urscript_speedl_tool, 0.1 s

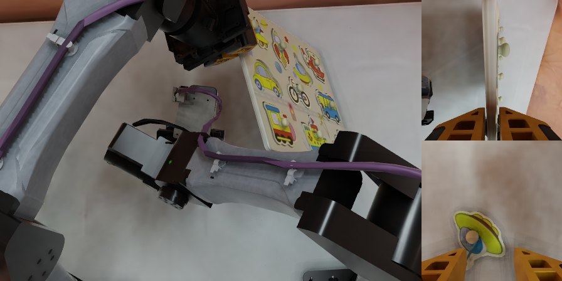R -20 774 264, 12 77 63, 99 -4 -14, 35. L 36 569 313, 53 84 14, 81 -55 20, 7. Camera 810, 0 95 31, 100 0 0

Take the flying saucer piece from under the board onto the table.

speedl(in_tool([-0.008, 0.001, 0.022, -0.07, -0.06, -0.03]), a=5) # right
rq_move(161) # right
speedl(in_tool([0.000, 0.000, 0.000, 0.00, 0.00, 0.00]), a=5) # left
rq_move(251) # left
